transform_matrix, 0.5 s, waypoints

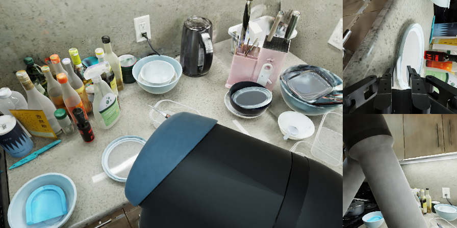R 536 -117 28, 61 64 -47, 32 34 88, 22. Camera 143 2 766, 60 -26 -76, -39 -92 0
matrix: -0.726 0.324 0.606 0.536 0.688 0.343 0.640 -0.117 0.000 0.882 -0.472 0.028; gripper: 0.022

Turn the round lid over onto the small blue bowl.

matrix: -0.726 0.324 0.606 0.539 0.687 0.342 0.641 -0.114 0.000 0.882 -0.471 0.026
